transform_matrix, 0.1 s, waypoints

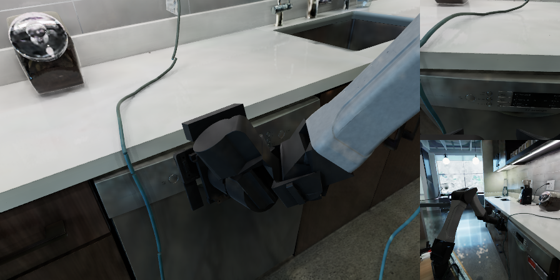R 512 132 -63, 85 -39 -36, -41 -91 2, 74. Camera 255 433 298, 52 -65 -56, -81 -58 -8
matrix: 0.338 -0.413 0.846 0.512 -0.128 -0.910 -0.393 0.132 0.932 0.024 -0.361 -0.063; gripper: 0.074

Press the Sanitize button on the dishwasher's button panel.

matrix: 0.325 -0.417 0.849 0.509 -0.139 -0.909 -0.394 0.131 0.935 0.010 -0.353 -0.060
